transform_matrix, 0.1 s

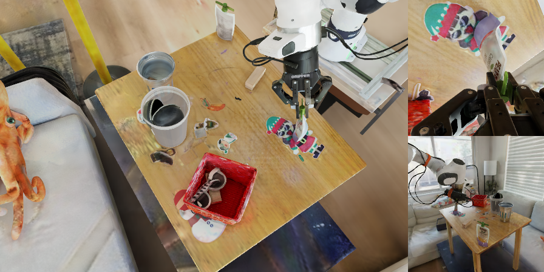R 543 191 114, 17 49 -86, -63 72 28, 17. Camera 985 340 775, -30 -35 -89, -75 66 -1
matrix: -0.754 -0.634 0.170 0.543 -0.496 0.720 0.485 0.191 -0.430 0.281 -0.858 0.114; gripper: 0.017

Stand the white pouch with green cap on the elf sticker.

matrix: -0.754 -0.634 0.170 0.543 -0.496 0.720 0.485 0.192 -0.430 0.281 -0.858 0.115; gripper: 0.005
